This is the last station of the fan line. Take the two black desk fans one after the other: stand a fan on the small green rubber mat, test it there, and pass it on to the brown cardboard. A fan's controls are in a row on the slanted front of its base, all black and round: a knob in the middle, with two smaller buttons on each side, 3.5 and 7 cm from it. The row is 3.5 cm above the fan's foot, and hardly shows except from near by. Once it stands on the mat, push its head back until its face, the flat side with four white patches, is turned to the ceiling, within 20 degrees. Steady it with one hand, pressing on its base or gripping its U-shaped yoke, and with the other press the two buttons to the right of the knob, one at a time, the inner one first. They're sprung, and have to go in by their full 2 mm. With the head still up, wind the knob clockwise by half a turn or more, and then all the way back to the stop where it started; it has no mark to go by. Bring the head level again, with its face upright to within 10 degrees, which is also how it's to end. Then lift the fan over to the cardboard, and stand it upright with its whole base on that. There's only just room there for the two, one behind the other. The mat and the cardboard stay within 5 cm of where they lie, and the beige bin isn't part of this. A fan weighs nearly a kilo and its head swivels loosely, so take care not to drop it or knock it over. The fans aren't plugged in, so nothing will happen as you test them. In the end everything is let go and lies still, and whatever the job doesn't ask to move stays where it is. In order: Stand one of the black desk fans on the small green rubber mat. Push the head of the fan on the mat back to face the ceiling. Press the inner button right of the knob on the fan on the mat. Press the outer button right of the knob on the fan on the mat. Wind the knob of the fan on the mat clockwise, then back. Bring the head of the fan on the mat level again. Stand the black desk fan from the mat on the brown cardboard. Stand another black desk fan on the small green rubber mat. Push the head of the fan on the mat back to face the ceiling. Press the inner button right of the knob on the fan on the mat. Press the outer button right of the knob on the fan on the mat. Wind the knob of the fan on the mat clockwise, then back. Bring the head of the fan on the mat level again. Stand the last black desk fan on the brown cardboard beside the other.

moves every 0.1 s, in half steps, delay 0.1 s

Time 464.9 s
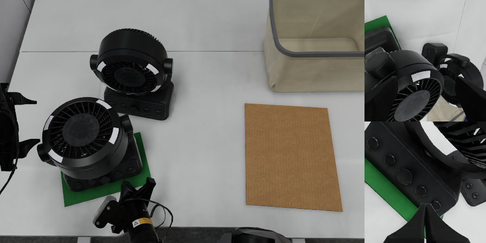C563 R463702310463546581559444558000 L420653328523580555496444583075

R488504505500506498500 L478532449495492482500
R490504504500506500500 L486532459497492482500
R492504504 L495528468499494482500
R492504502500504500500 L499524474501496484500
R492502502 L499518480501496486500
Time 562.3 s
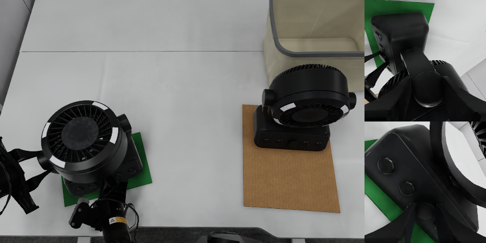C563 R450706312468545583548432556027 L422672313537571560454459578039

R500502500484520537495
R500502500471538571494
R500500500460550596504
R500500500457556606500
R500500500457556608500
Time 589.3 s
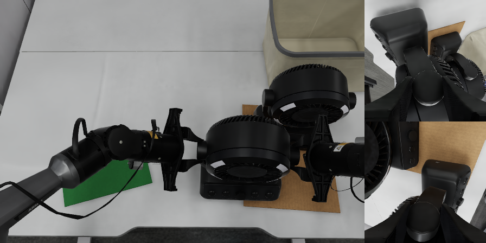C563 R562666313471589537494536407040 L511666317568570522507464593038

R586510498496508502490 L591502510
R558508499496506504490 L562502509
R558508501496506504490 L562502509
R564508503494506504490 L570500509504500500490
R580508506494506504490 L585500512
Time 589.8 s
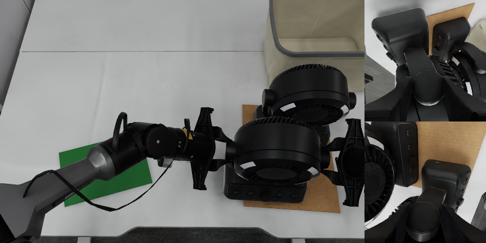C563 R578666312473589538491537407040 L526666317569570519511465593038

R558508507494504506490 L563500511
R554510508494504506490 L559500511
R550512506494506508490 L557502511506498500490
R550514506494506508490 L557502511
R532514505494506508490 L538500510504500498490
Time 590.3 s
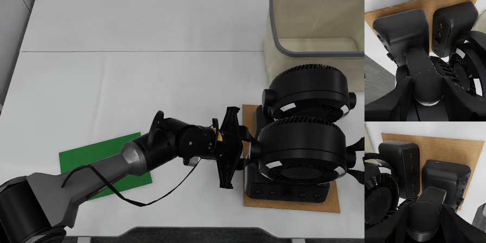C563 R590666312475589538491537407040 L538667318569570518511465593038

R524516505494506510490 L530504509
R522518505494506510490 L528504509
R520518505494504510490 L526504509
R512518503494504510490 L518504507
R504518504494504510490 L510504508506498498490
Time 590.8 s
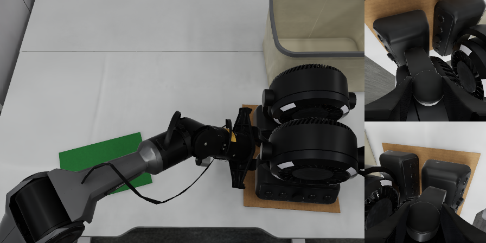C563 R596668312476590537491536407040 L545669318569570517512466593037

R500518506496504510490 L506504510506498500490
R498522506496504510490 L504508510508498500490
R498524506496504510490 L504510510508498500490
R498526504496504510490 L504512510508498500490
R496528504494504510490 L504514508506498500490
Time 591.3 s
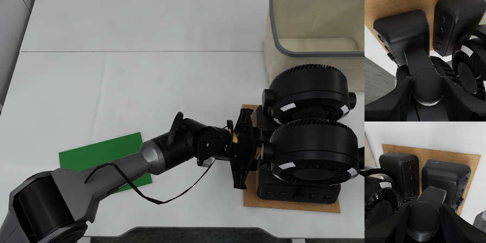C563 R597669312476590537491536407040 L546670318569570517511466593037

R496528502494506510490 L502514508
R496528502494506510490 L502514508506498498490
R496526504494506510490 L502514508506498498490
R496524504494504510490 L502512508506498500490
R494522502495504512490 L502512508506498500490
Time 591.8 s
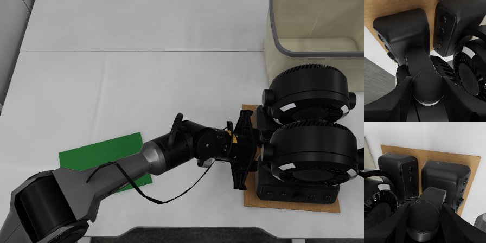C563 R597670312476590538491537407040 L546671318570569517511466593037

R494522502495504512490 L500512508506498502490
R494522502495504512490 L500512508506498502490
R492522502494504510490 L500512508506498502490
R492520500494504510490 L500512508506498502490
R492516496494506508490 L500512506
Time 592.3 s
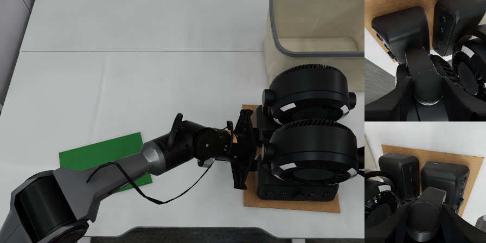C563 R598671313475589538491537408040 L547671319570569518511465593037

R492512494494504508490 L498512504
R490508490494504508490 L498512504
R490506490494502508490 L496512504
R488504491494502508490 L496512504
R488504493494502506490 L496512504
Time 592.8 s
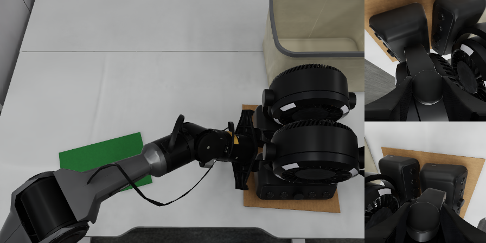C563 R599673314476589539489537408040 L547671319571568519510464593037

R490504494496502506490 L496510504
R490504494496502506490 L496510504
R492502494496500504490 L496510502
R492502494 L496510502
R492502494 L498510500
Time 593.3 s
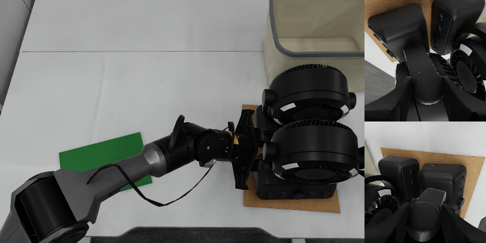C563 R598673314475589539487537408040 L547671319571568519510463592037

R492502494 L498510500
R494502494 L498510498
R494502496 L498510498
R494502496 L498510500
R494502496 L498510500
R496502496 L498508498
R496502496 L498508498
R496502496 L498510498
R496502496 L498510498
R496502496 L498510498
R496502496 L498510498
R496502496 L498510498
R496502496 L498510498
R498502496 L498510498
R498502496 L498510498
R498502496498498500540 L500510498498500502540
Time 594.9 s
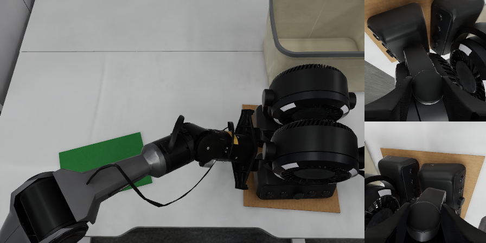C563 R598673314475589539486536408040 L547671319571568520510462592037

R498502496498498500540 L500510498498500502540
R504500502502498496537 L500504496496500500539
R523498511507496488516 L504484498498500496519
R527494517509496486500 L506474500500500494506
R527494517509496486500 L506474498
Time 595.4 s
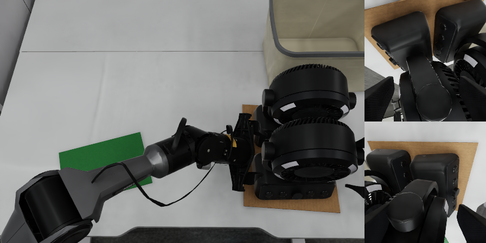C563 R594674311468588534483530406085 L546676319568570519511464592084

R525494515509498486500 L506476498
R521494513507500488500 L504478500
R536470498511504485500 L466458496
R549448484513508481500 L425440489
R549440476513510479500 L409440486
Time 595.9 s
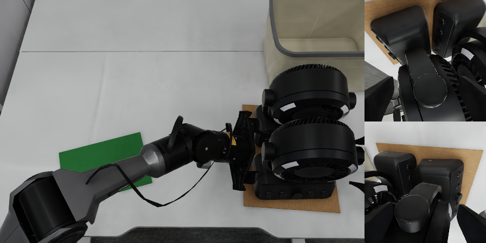C563 R598671313473588539486536408085 L544670318570569519510464593085

R535448472511508481500 L417456488
R523462475507506486500 L435476487
R517470477506504490500 L447488486
R513478481504504492500 L459494488
R511478481504504492500 L474502493
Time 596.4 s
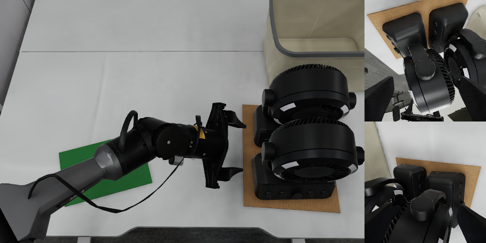C563 R605663310485587547486545412085 L530659316571568520509463592085

R511478483504504490500 L486508497
R509478484504504490500 L492512498
R509480484504504492500 L494514496
R509482484502504492500 L494514496
R509482486502504492500 L494514498
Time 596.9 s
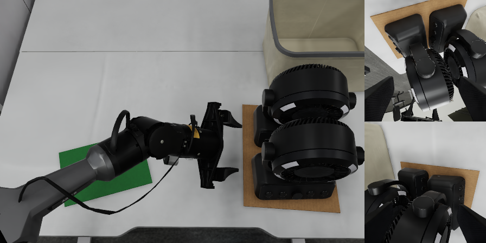C563 R606659308491586550486549414085 L528659316571568520510463592085

R507482486502504492500 L496510498
R505486488502504494500 L498504500
R504492490
R502496492
R502496492
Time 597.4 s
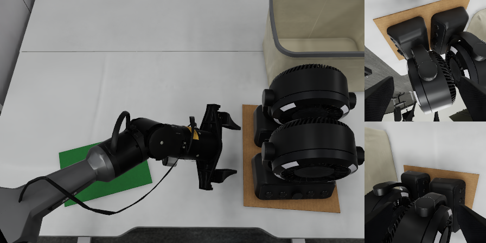C563 R607657307494585552487551415085 L528660316570569519510463592085

R502496492
R502496492
R500498494
R500500496
hold
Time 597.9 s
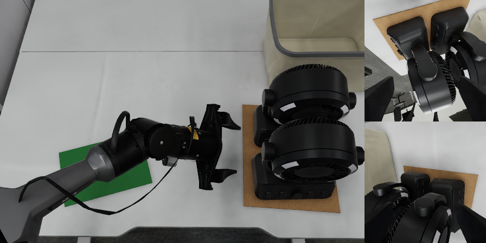C563 R608656306495585552487551415085 L528660316570569519510463592085

hold
hold
hold
hold
hold
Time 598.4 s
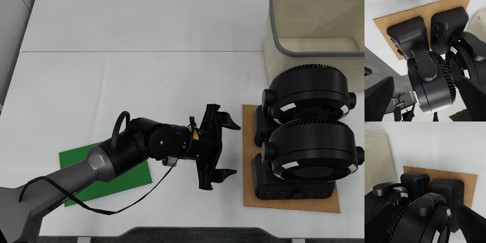C563 R608656306495586552487551415085 L528660316570569519510463592085

hold
hold
hold
hold
hold
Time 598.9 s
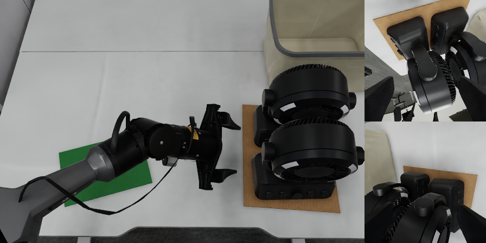C563 R608656306495586552487551415085 L528660316570569519510463592085

hold
hold
hold
hold
hold
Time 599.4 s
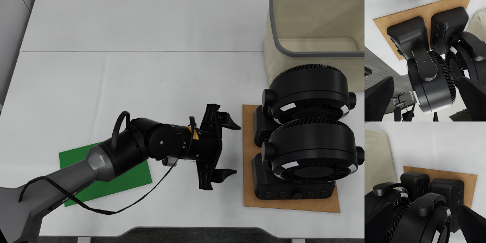C563 R608656306495586552487551415085 L528660316570569519510463592085

done
